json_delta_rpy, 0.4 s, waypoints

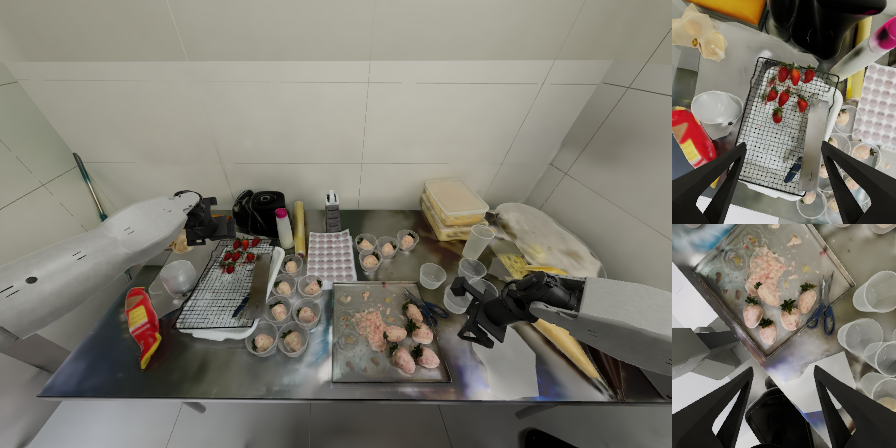R 433 -271 211, 19 27 -94, 78 -62 -2, 72. L 681 450 269, 41 11 -91, 26 -97 0, 89. Base. Camera 151 61 780, 77 1 -64, 1 -100 0

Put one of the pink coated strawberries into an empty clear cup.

{"right": {"position": {"x": -23.3, "y": 117.7, "z": -101.6}, "rotation": {"roll": -8.5, "pitch": 5.1, "yaw": -12.5}, "grip": 0.81}, "left": {"position": {"x": -0.1, "y": 0.1, "z": 0.0}}, "base": {"forward": 0.1, "left": 0.0, "turn_left": 0.1}}
